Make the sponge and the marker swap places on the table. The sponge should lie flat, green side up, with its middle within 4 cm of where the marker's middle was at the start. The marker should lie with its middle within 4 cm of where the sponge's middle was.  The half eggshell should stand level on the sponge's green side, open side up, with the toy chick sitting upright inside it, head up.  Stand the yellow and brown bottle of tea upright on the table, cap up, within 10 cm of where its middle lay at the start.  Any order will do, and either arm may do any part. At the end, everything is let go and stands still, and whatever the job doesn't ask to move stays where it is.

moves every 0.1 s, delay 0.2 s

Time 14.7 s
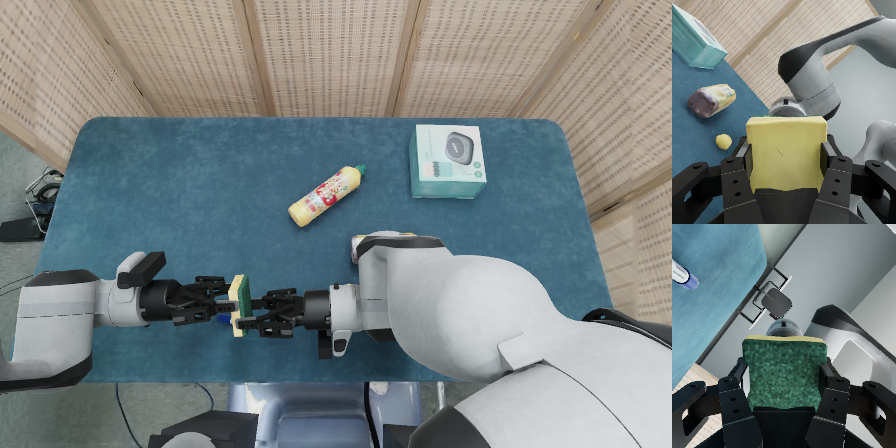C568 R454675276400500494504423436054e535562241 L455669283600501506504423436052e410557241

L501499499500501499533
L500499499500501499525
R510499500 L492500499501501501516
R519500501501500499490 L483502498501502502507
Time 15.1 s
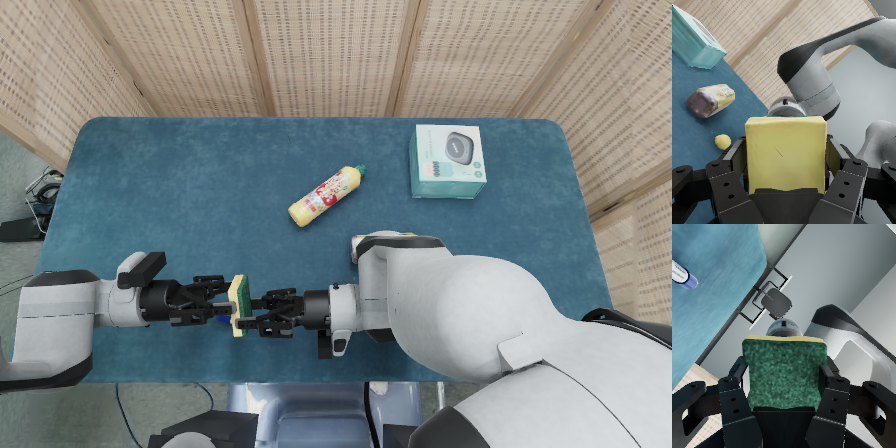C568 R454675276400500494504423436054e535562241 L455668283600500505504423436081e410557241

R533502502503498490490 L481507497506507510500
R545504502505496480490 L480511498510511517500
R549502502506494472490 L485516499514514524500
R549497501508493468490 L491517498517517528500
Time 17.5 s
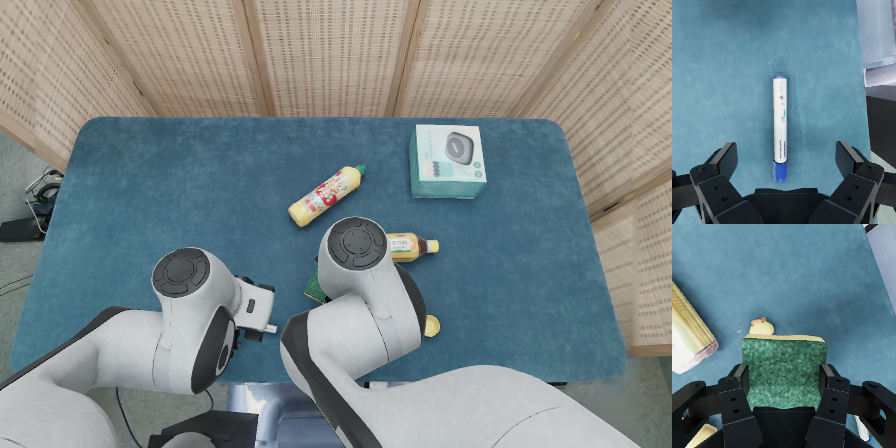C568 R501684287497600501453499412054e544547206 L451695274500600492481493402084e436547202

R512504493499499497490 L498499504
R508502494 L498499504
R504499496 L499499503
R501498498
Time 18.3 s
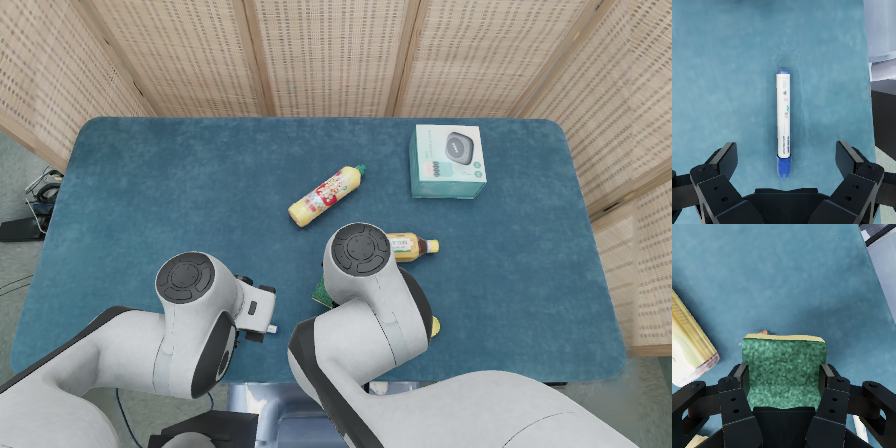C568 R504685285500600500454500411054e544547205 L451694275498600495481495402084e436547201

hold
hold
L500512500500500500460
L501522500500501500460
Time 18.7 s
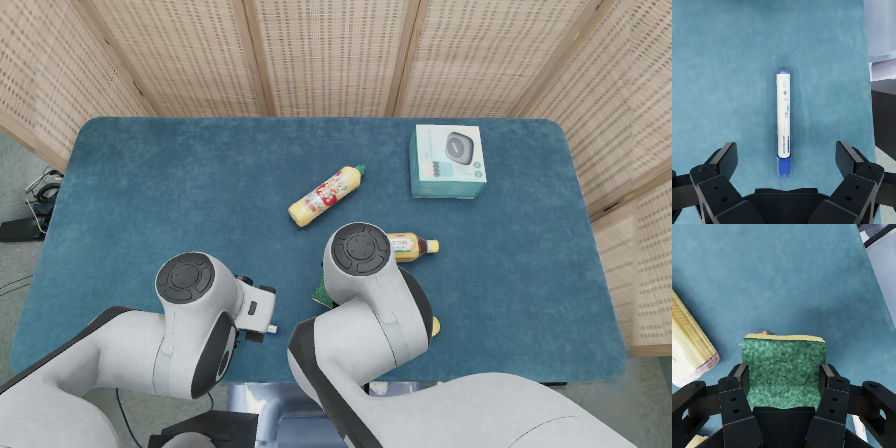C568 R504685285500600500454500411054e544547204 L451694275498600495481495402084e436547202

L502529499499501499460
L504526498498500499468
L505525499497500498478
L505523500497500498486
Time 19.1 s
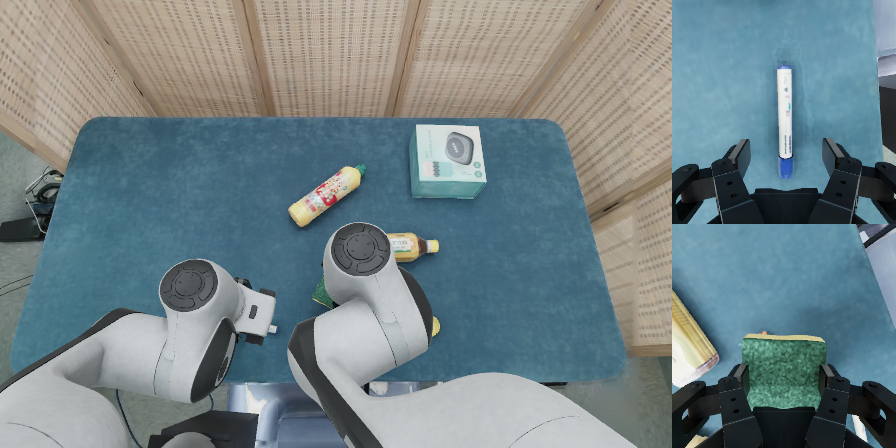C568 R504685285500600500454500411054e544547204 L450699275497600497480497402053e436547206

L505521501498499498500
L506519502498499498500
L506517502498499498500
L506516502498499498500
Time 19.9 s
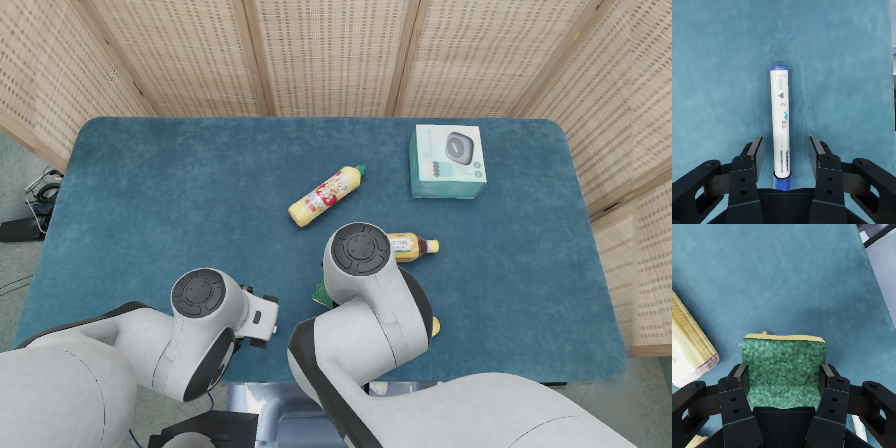C568 R504685285500600500454500411054e544547204 L450707273496600497480496402039e434548221

L504507505498499498500
L503506505498499498500
L502505505
L501505504
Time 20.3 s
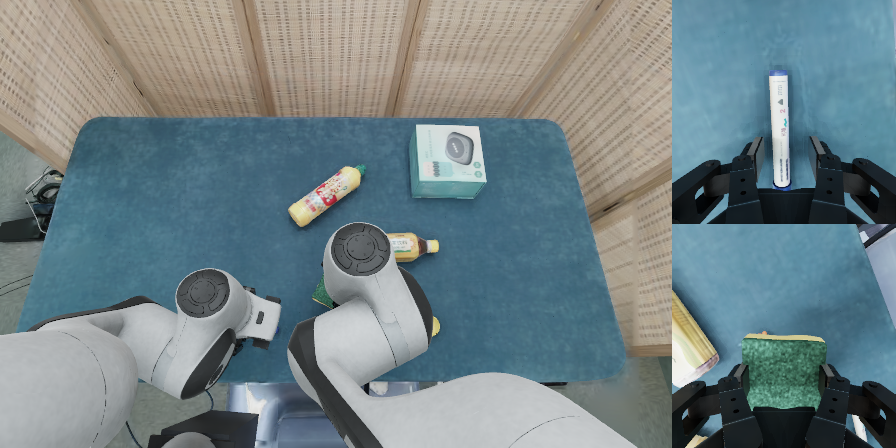C568 R504685285500600500454500411054e544547204 L451708273496600496479496402039e433549223

L501505504
L501504502
L501502501
hold
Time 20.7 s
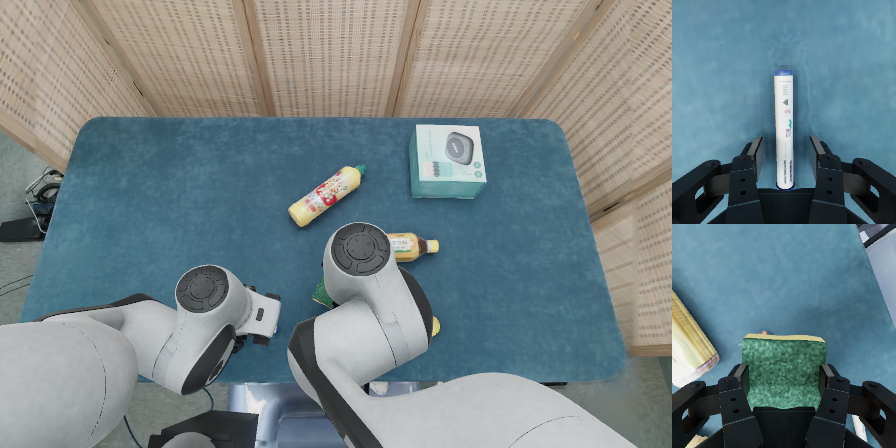C568 R504685285500600500454500411054e544547204 L451709274498600495481495402039e432549225

hold
hold
hold
hold
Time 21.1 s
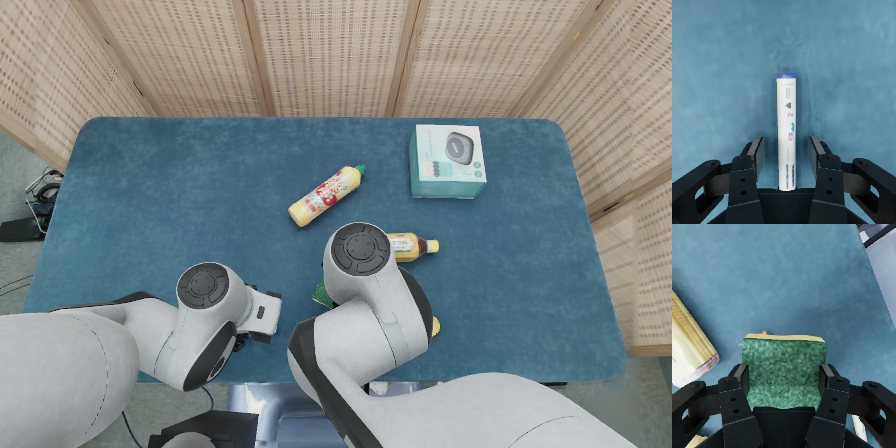C568 R504685285500600500454500411054e544547205 L451710275498600494481494402039e432550227

hold
hold
hold
hold
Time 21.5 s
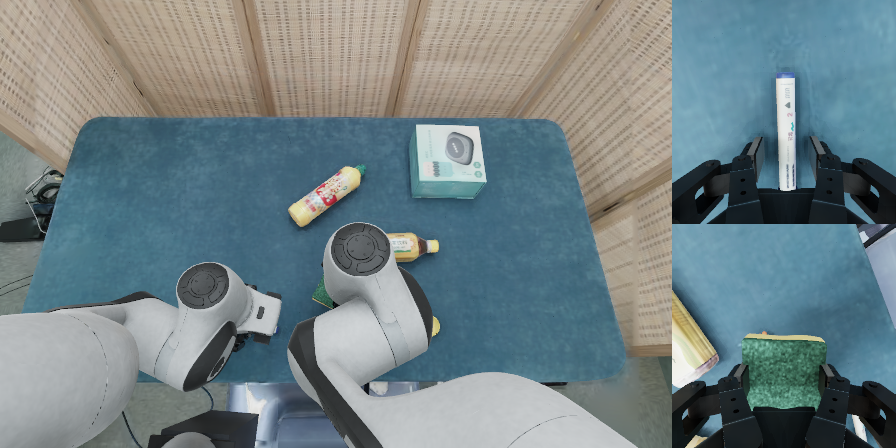C568 R504685285500600500454500411054e544547205 L451710275498600494480494402039e432550227

hold
L499499500501500500460
L499499499501500500460
L499499499501500500464
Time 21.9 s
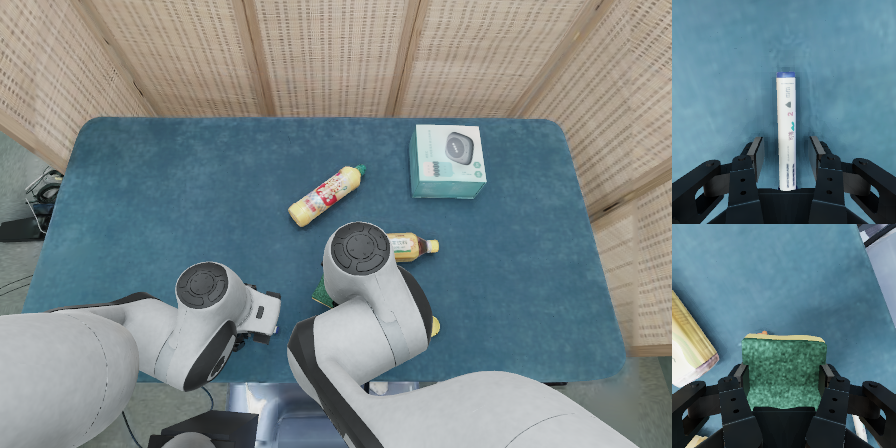C568 R504685285500600500454500411054e544547205 L451709275499600494480494402036e432550227

L499499499500500500473
L500499498500500500482
L500500498500500500485
L501490498500500500485
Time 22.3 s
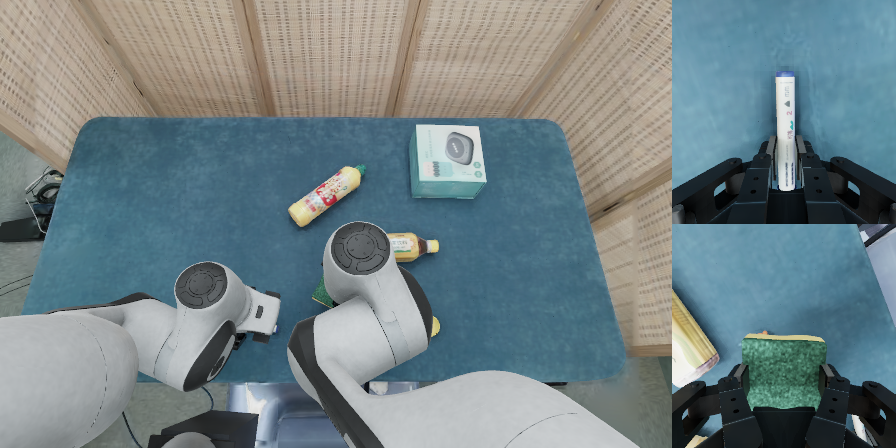C568 R504685285500600500454500411054e544547205 L451709275499600495481495402014e432549226

L501480499500500500485
L491464499
L479451499499501502490
R491502498 L459453497498502503490
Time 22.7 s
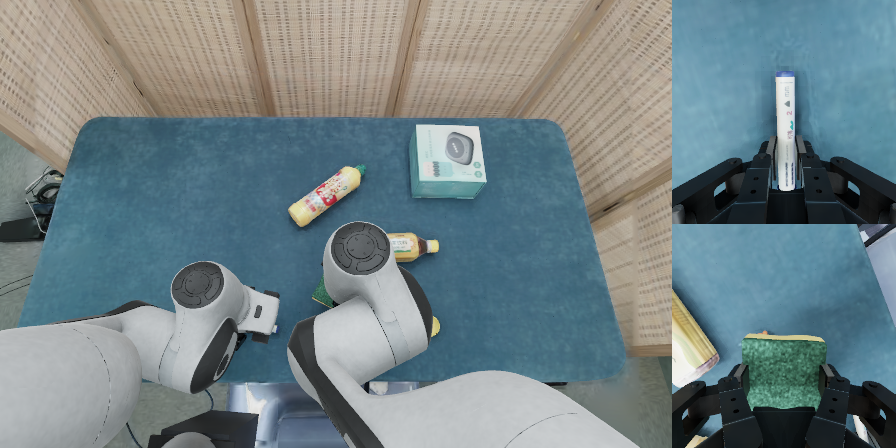C568 R504685285500600500454500411054e544547205 L451706275500600494482494402014e434548219

R482504496 L443460496497502502490
R463507491 L431474494496501500490
R448510487 L424485493495501499490
R435513485 L422495493497501498490
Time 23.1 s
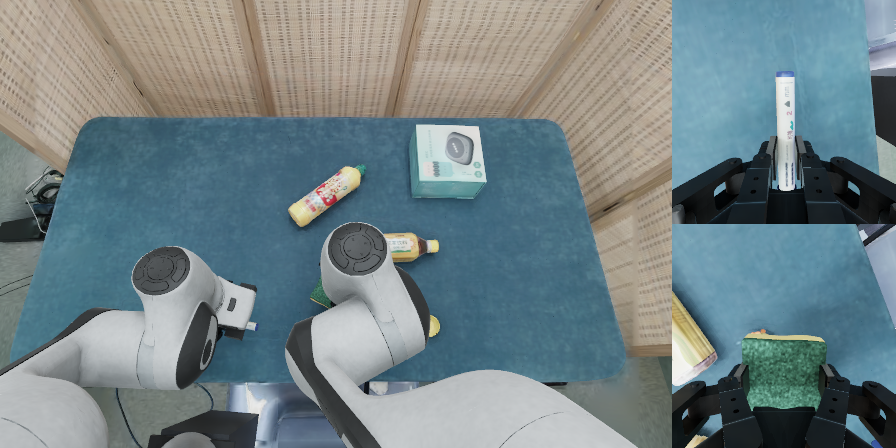C568 R501685284500600499454499411054e543547206 L437694275499600492481492402014e436547203

R429515485 L422500493498501498490
R428518486 L423503494501502498490
R428521488 L424505495503502499490
R430526490 L424511497506502501490
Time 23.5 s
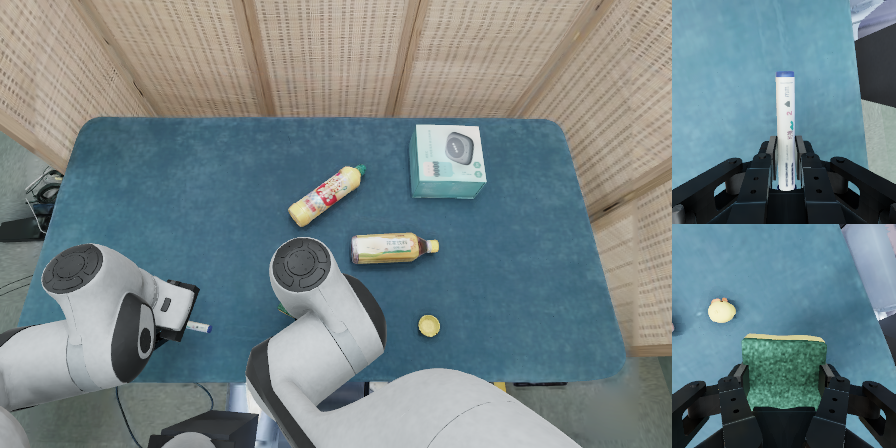C568 R482688278500600498454498411054e538549211 L413692273501600491481492402014e433546200

R430530491 L425517497508502502490
R441538493 L434529497505502502490
R450543496 L444539497
R468542500 L464543499
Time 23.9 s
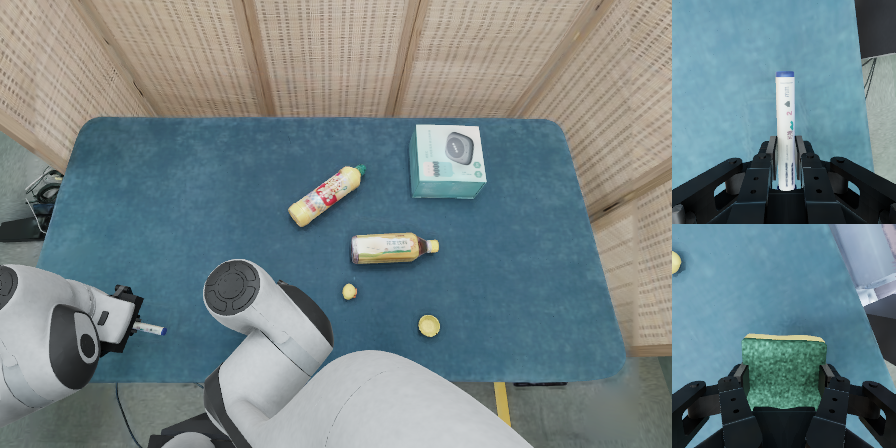C568 R461696272501600498454499411054e529554221 L389695271499600502480501402014e426546206

R482538504 L479543503498502499490
R491529507 L489538506497502499490
R494521507503499501490 L493532506
R494511506503499501490 L494522506
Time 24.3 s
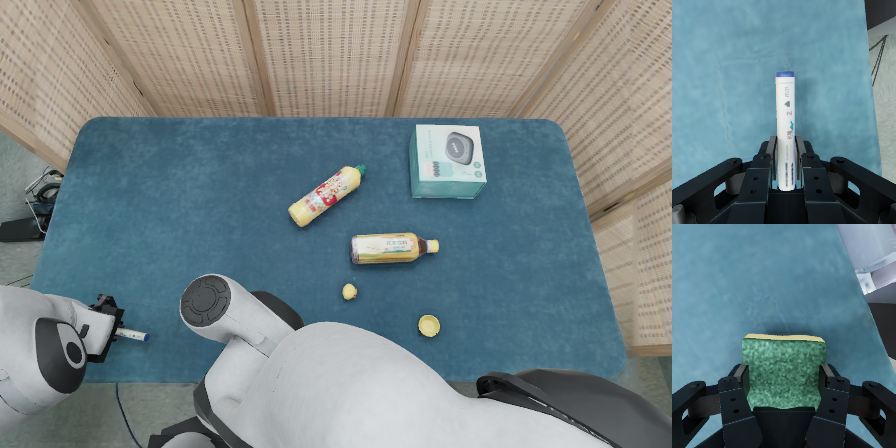C568 R456706271501600497454498411054e523559229 L383703270499600502479502402014e419547216

R493505504503499502490 L494515505
R493500504503499502490 L494510505
R494499504503499502490 L494507504
R495499503503499502490 L495506504
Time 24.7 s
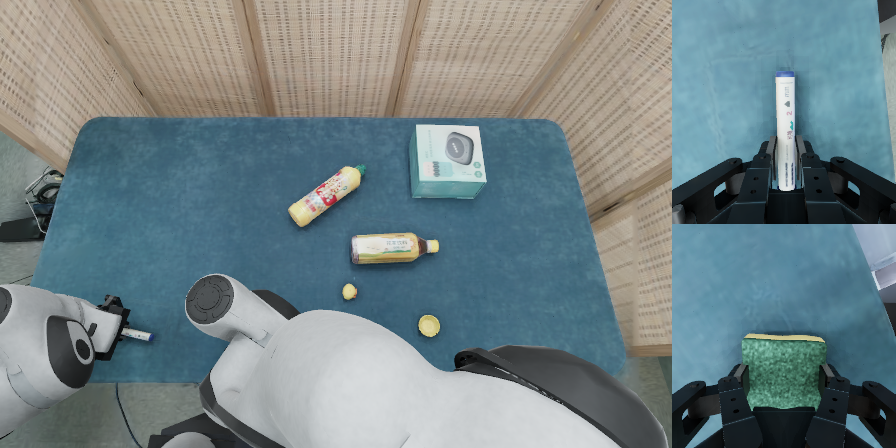C568 R456709272502600497453498412054e521562232 L383707270500600501479501402014e414549222

R496499503503498502490 L495506503
R497500502503499501490 L496506503
L498506503
L500504502
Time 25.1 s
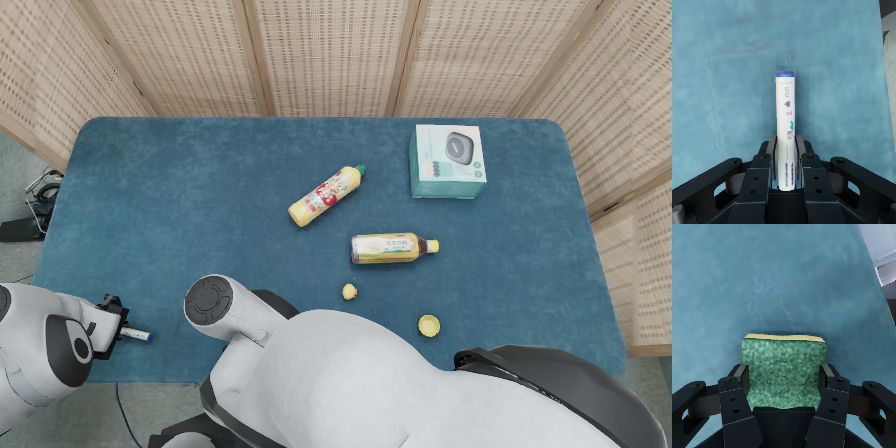C568 R455709273501600499454500411054e520562232 L382708271500600500478500403014e413550224

L501502502
L502500501
L502499500
hold
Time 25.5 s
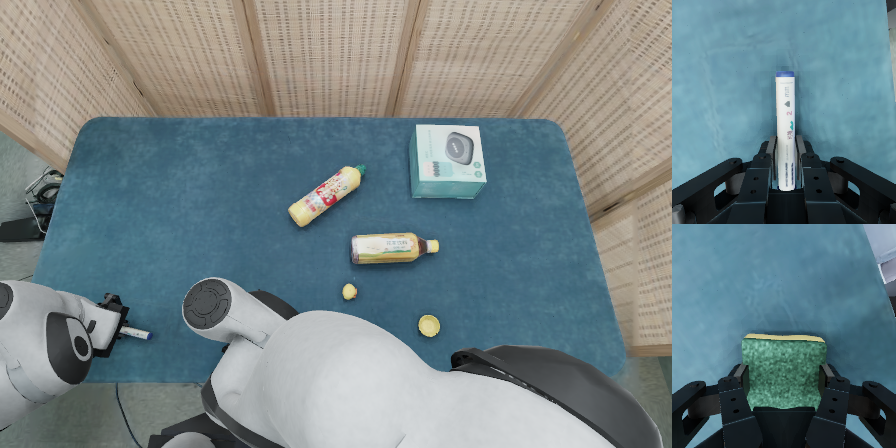C568 R455709273500600500454500411054e520562232 L381709271500600500478500402014e412550225

hold
hold
hold
hold
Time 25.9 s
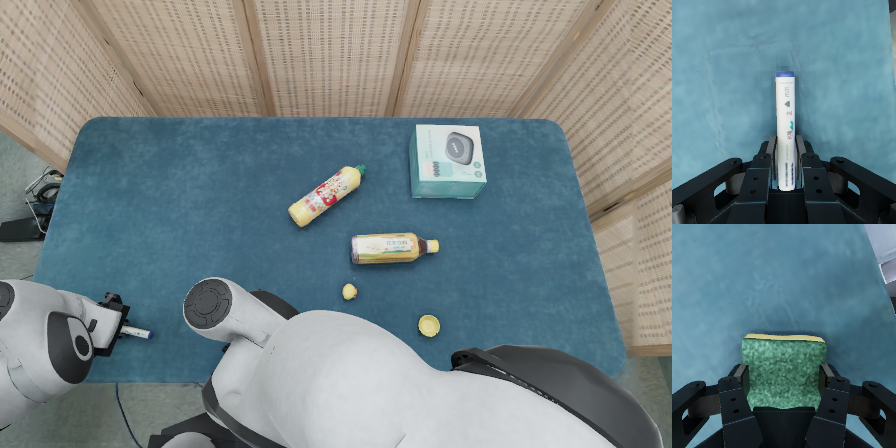C568 R455710273500600500454500411054e520562232 L382709272500600500478500402014e412550225

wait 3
R500498500500500500531 L501499499500500500525
R500498500500500500531 L501499499500500500525
R500498500500500500531 L501499499500500500525
R500498500500500500523 L500499499500500500516
R500489500500500500513 L500489499500500500508
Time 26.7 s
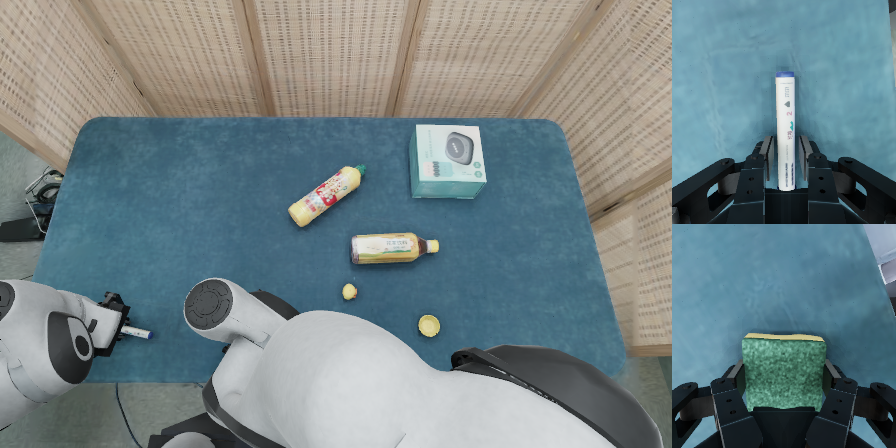C568 R455710273500600500454500411072e520562231 L382709271500600500478499402032e412550225

R500480500 L500479499
R510466499 L497461501499495493500
R521455497 L493446503498491486500
R544457495 L489442508498487478500
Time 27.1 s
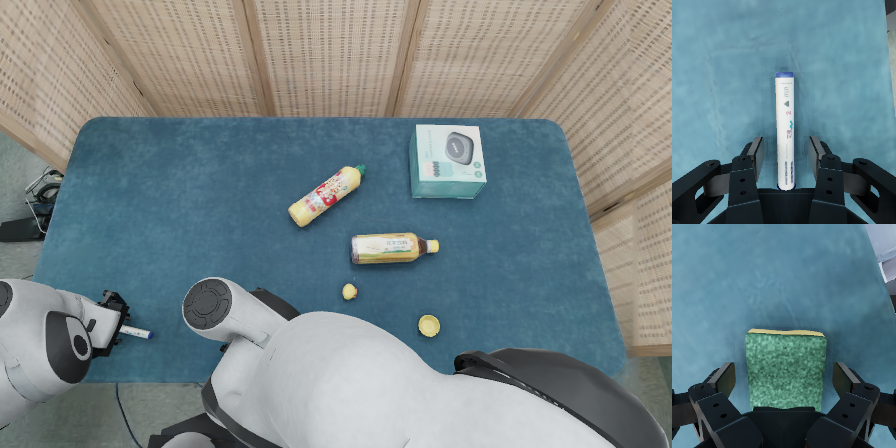C568 R454707274499600502454501411085e522560229 L382707271501600498480498402040e414549221

R562463494498498499500 L485443513499485472500
R576474493497498499500 L484451516499484469500
R581482492497498499500 L483460517498483467500
R581487491498498499500 L482467517498483467500
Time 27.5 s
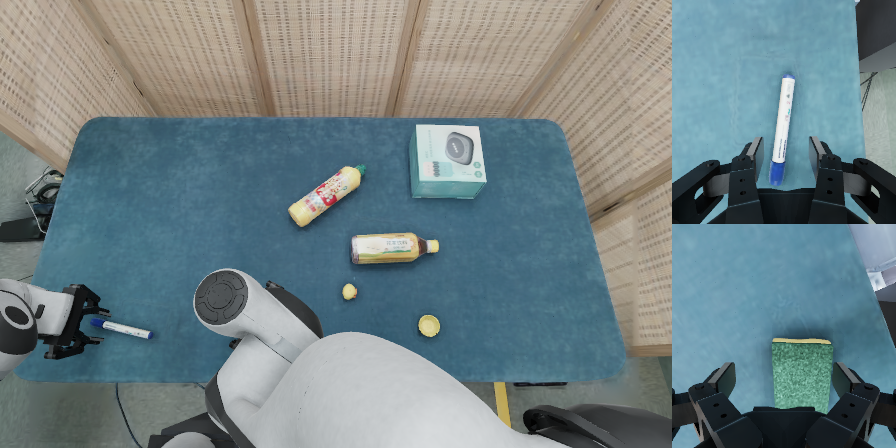C568 R467696275499600502453501412085e530554221 L379690272525597496497497400040e418547212

R578490491 L480474518497484467500
R577492492 L481482518498487472500
R575493494 L483488517499490477500
R575495495 L489496516501495484500
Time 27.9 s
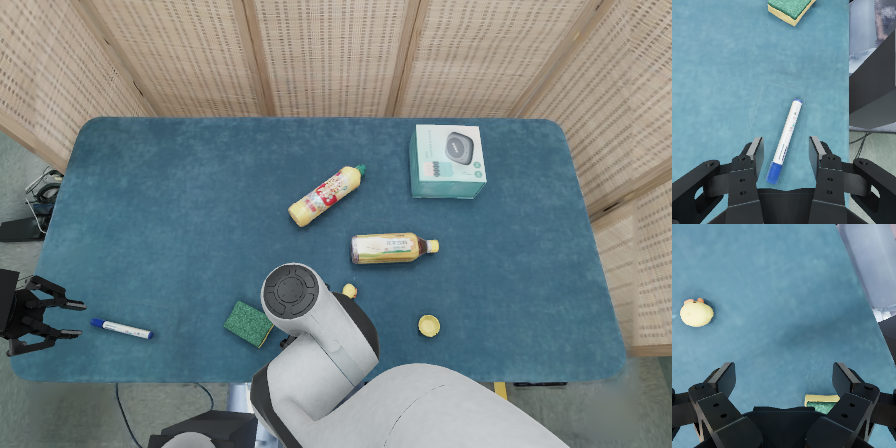C568 R490694274501600500453501412085e539549211 L375679273553585500515490402040e413548215

R574496496 L493499514502498490500
R573497496 L497500512503500494500
R573498497 L498499511504500496500
R572498497 L499498510504500496500
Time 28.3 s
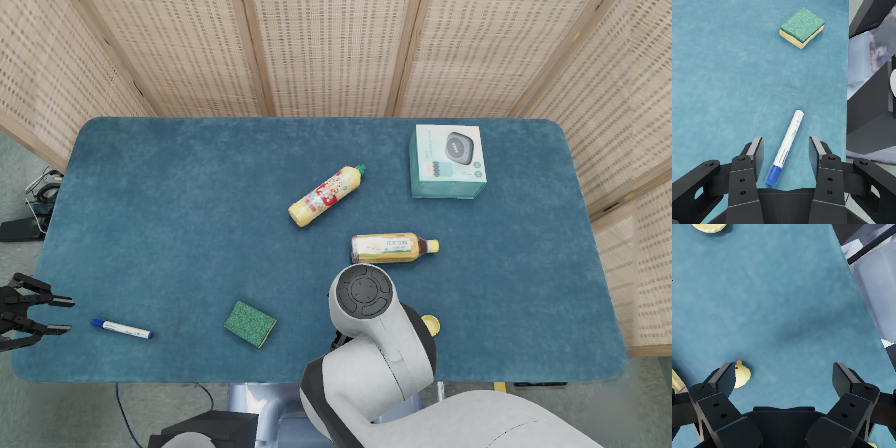C568 R513694274502600500453501412085e545547204 L372678275562579500519485403040e407550220

R572498497 L499498510505500496500
R570498498 L498500507504501497500
R568499498500497501500 L498501504503501498500
R556499499500497500500 L499501502
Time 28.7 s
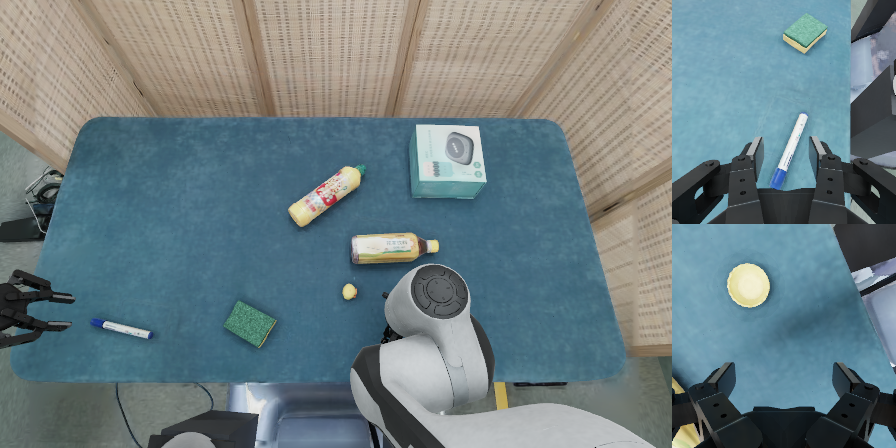C568 R535694274500600500452500412085e550546200 L372678277564577502519488403040e406551221

R544499499500497500500
R526499499501496500500
R513499499501496500500
R506499499500496500500
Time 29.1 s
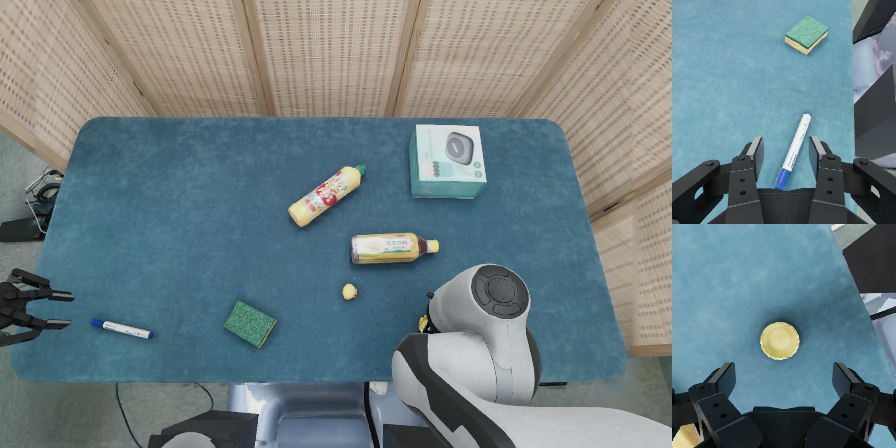C568 R550694274500600500452500412085e552546198 L372678277565576503518489402040e405551222

R503499499500497500500
R503499499500497500500
R503499499500497500500
R503499499
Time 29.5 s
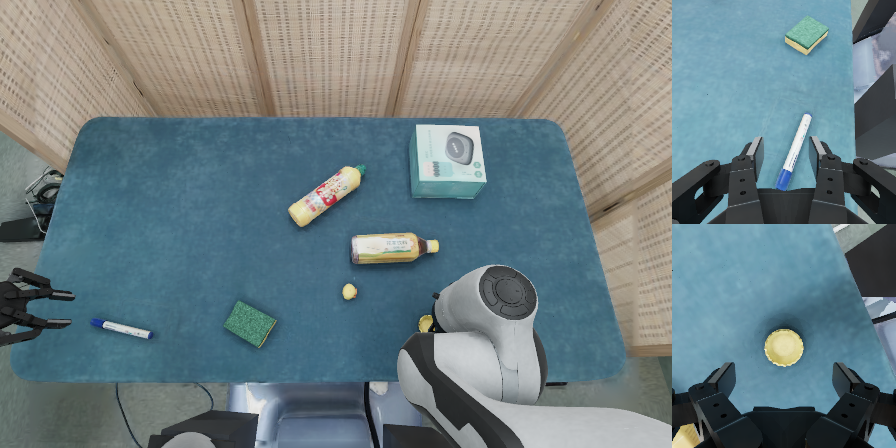C568 R550694274500600500452500412085e552546198 L372678277565576503518489402040e405551223

R503499499
R502499499
hold
hold
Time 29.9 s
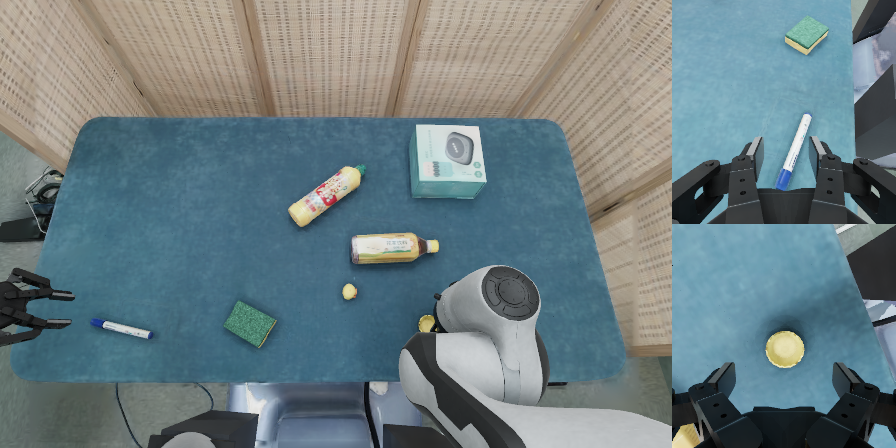C568 R551694274500600500454500411085e553546198 L372678277565576503518489402040e405551223

hold
hold
hold
R499512499500500500483
R499521499500500500483
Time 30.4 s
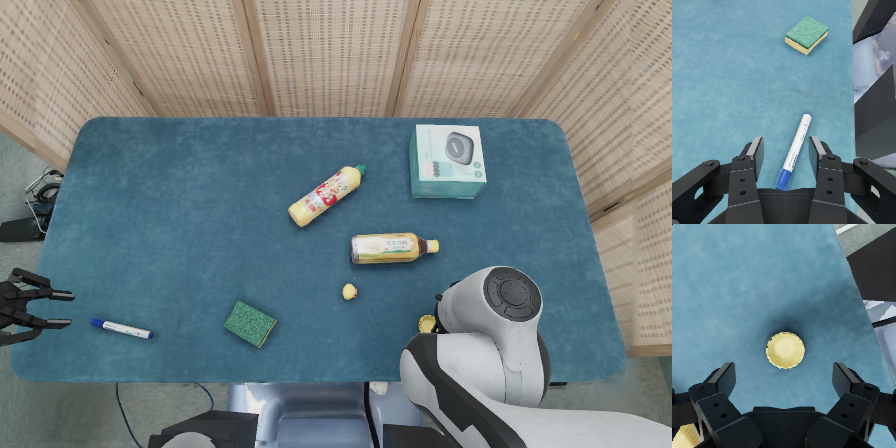C568 R551694274500600500454500411083e553546198 L372678277565576503518489402040e405551222

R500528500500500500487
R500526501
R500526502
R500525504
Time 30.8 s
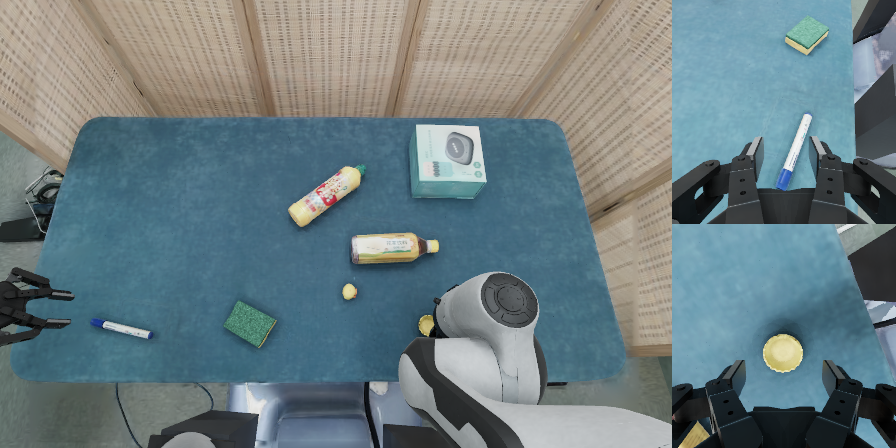C568 R551699273500600501455501411068e552546202 L372678278564576503518489402040e405551222

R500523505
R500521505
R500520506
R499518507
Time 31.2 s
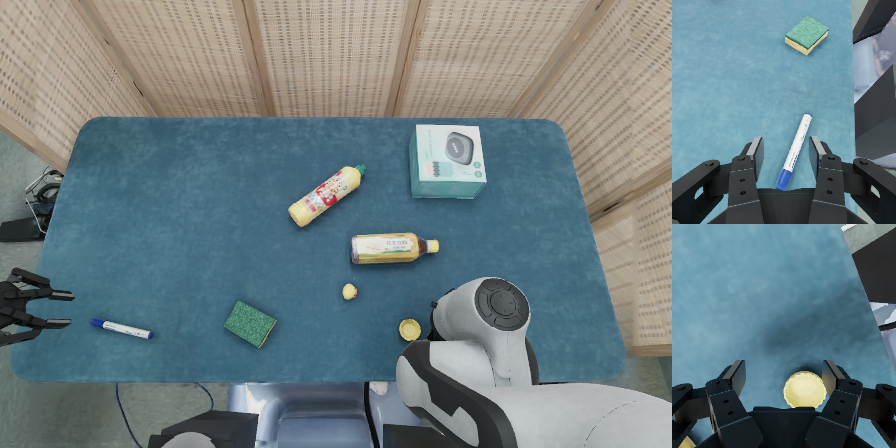C568 R551703272501600500455501411068e552547208 L372678277565576503518489402040e405551222

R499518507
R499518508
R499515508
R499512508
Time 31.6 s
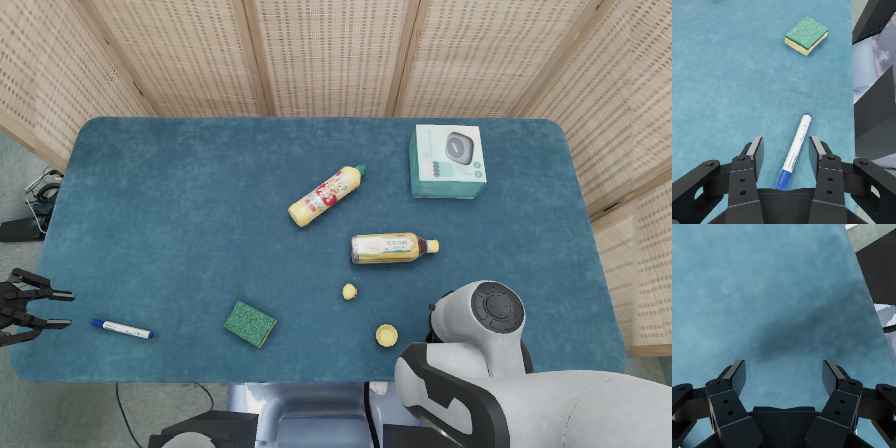C568 R551706272501600500455501411068e552548213 L372678277565576503518489402040e405551222

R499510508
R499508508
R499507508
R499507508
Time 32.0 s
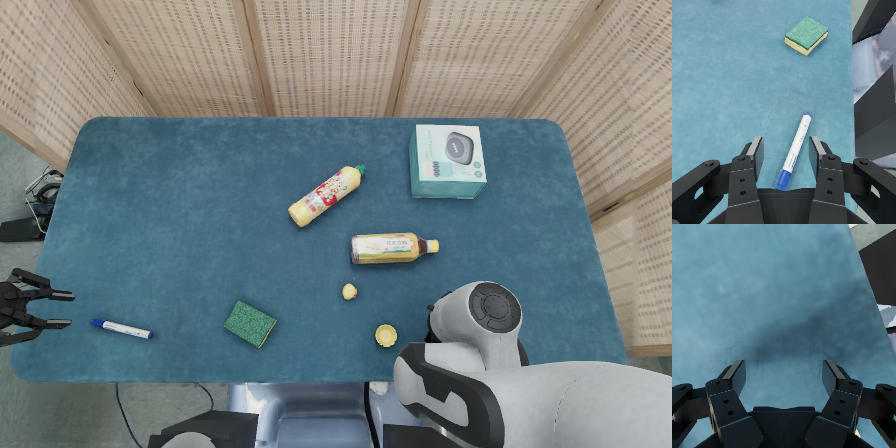C568 R551707272501600500455500410068e551549216 L372678277565576503518489402040e405551222

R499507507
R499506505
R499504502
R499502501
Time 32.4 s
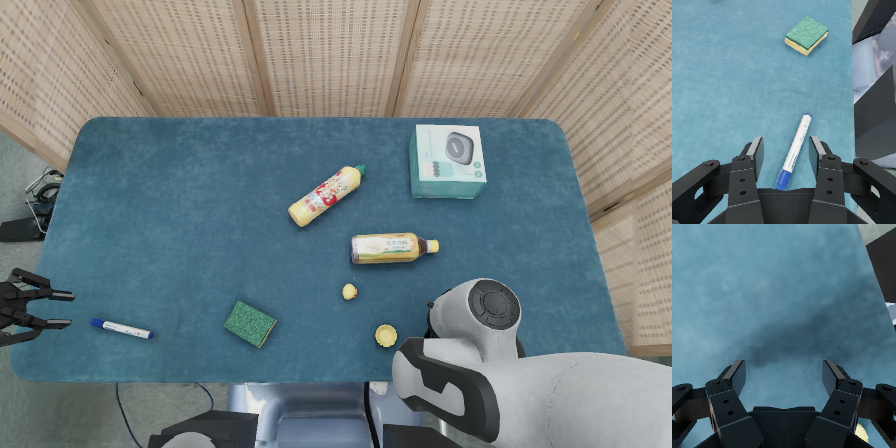C568 R552708273500600500454500411068e551549218 L372678277565576503518489402040e405551222

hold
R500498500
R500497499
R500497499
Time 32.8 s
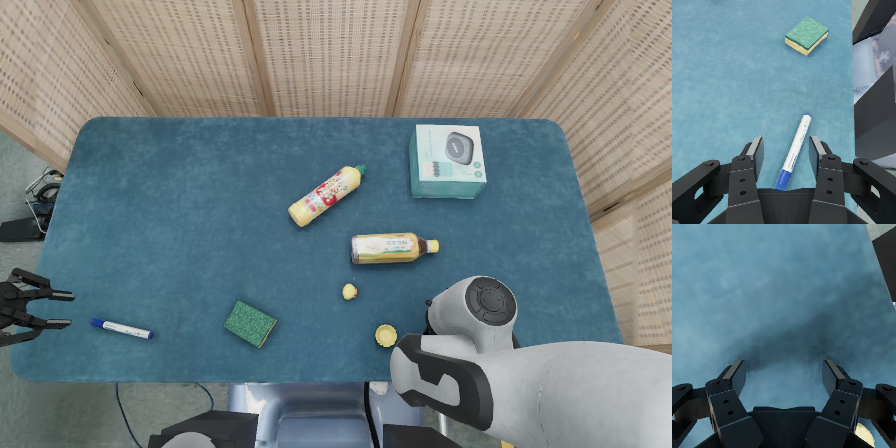C568 R551709274500600500455500411068e551550220 L372678277565576503518489402040e405551222

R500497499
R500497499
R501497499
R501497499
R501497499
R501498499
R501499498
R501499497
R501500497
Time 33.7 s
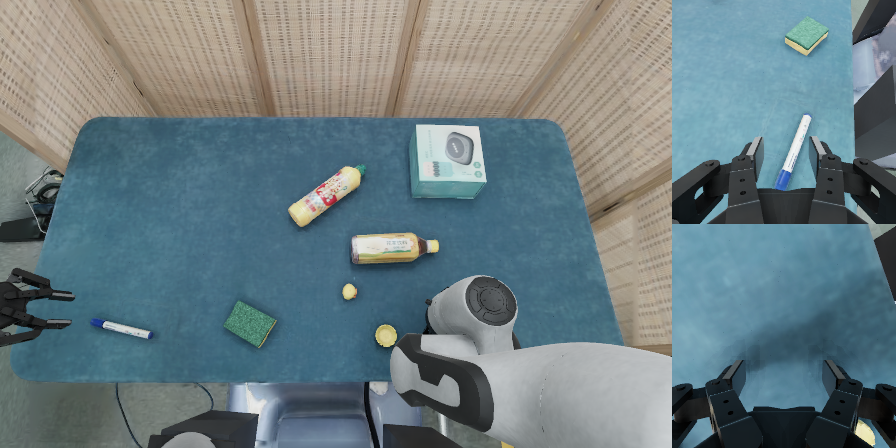C568 R551709274500600501455501411068e551550219 L372678277565576503518489402040e405551222

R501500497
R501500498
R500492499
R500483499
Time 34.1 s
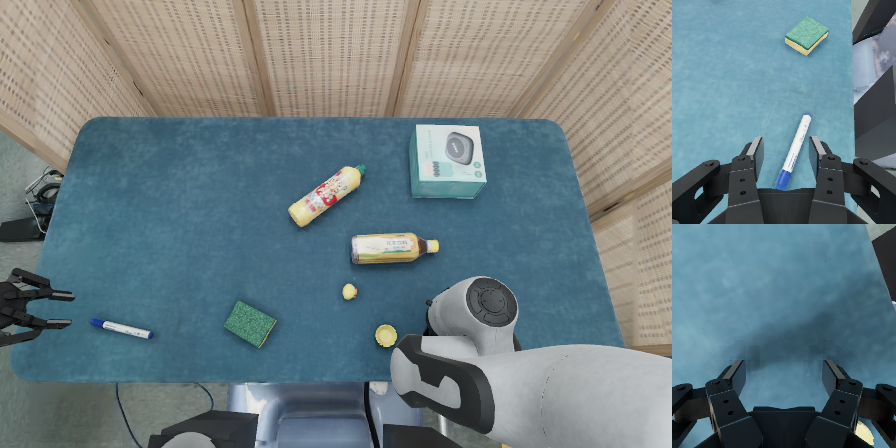C568 R551709274500600500454500411068e551549218 L372678277565576503518489402040e405551222

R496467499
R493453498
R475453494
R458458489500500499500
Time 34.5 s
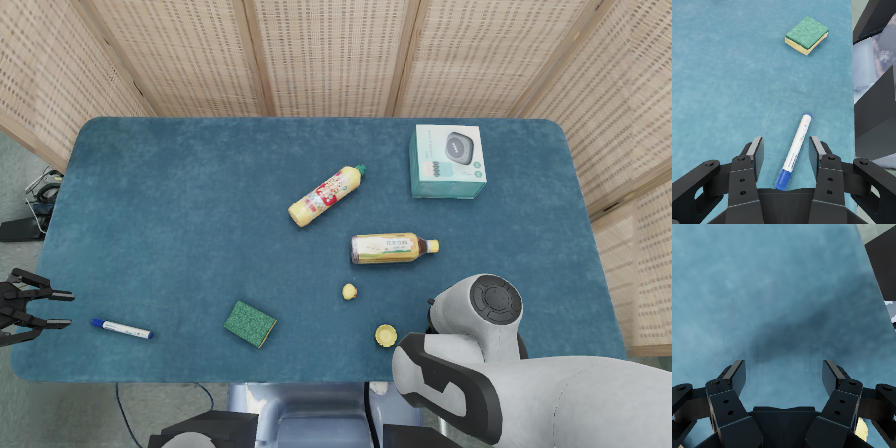C568 R550701274500600499455499411068e551548208 L372678277564576503518489402040e405551222

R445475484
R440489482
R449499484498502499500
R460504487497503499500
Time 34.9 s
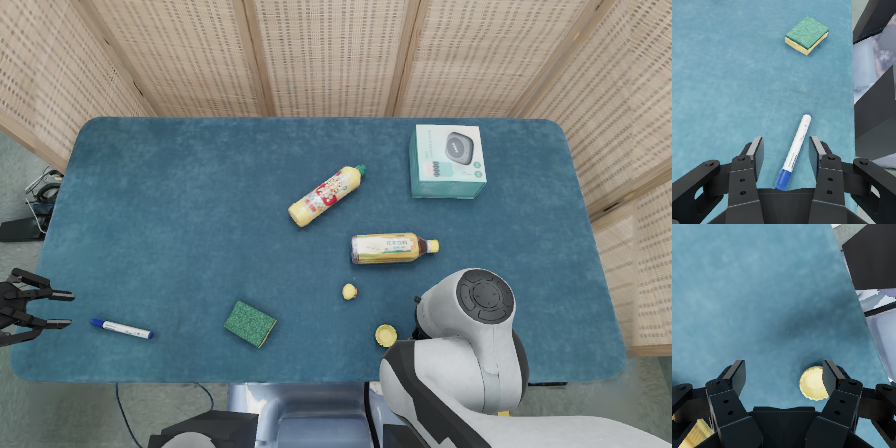C568 R537693272500600500456500410068e551546196 L372678277564576503518489402040e405551222

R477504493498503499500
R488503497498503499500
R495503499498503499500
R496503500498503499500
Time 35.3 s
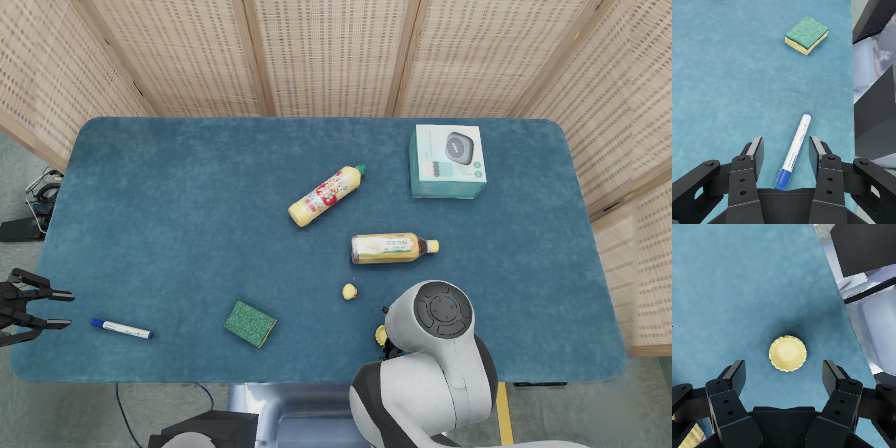C568 R528693269500600500457500410068e550546194 L372678277564576503518489402040e405551222

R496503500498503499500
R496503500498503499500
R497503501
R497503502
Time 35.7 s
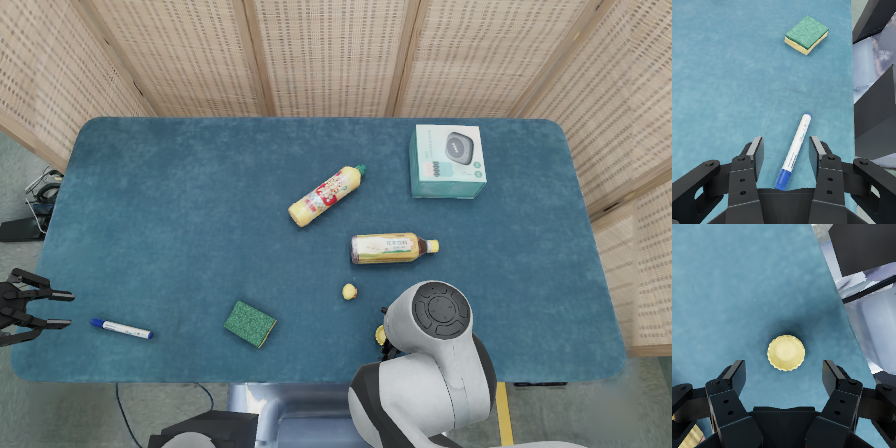C568 R528693268500600499455499411068e550546194 L372678277564576503518489402040e405551222

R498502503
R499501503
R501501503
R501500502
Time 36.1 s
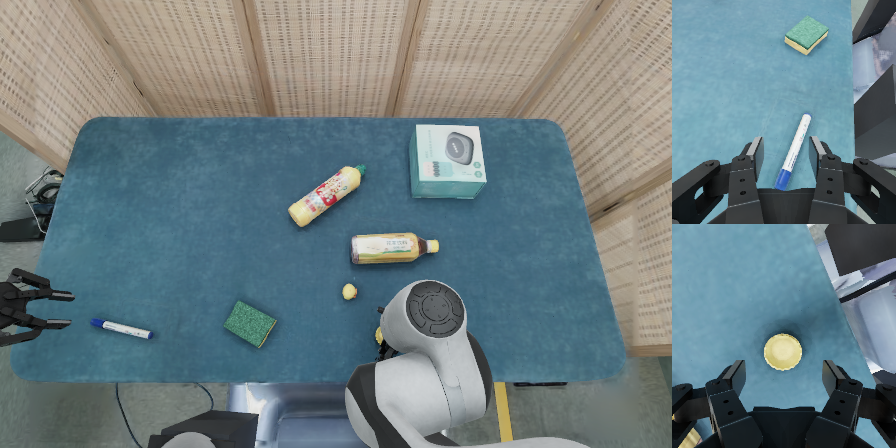C568 R527694268501600498454499411068e549546195 L372678277564576503518489402040e405551222

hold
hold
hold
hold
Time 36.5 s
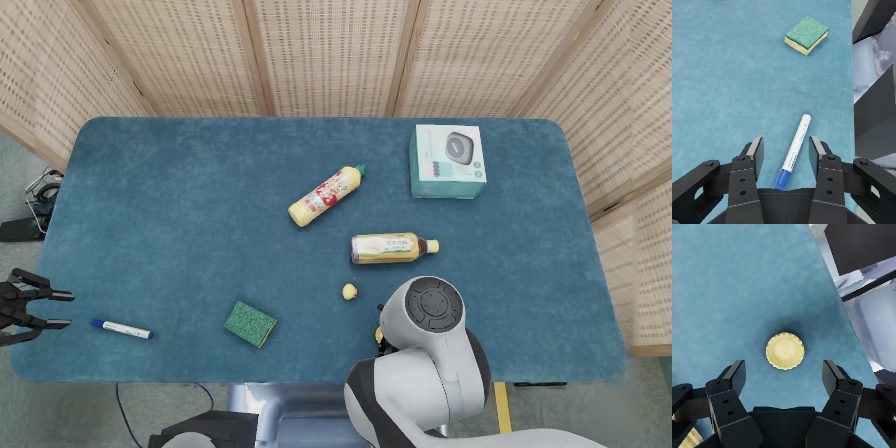C568 R527694269501600498454498411068e548546198 L372678277564576503518489402040e405551222

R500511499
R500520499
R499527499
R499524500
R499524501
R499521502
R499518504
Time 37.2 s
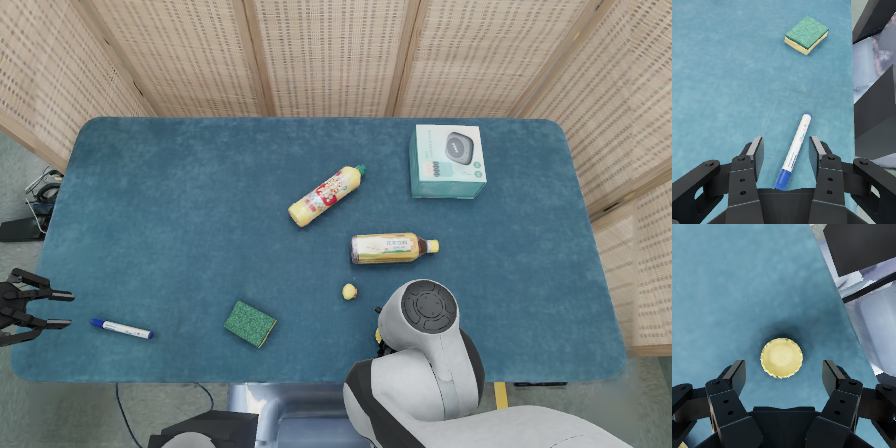C568 R527700267501600496454497411068e547547204 L372678277564576503518489402040e405551222

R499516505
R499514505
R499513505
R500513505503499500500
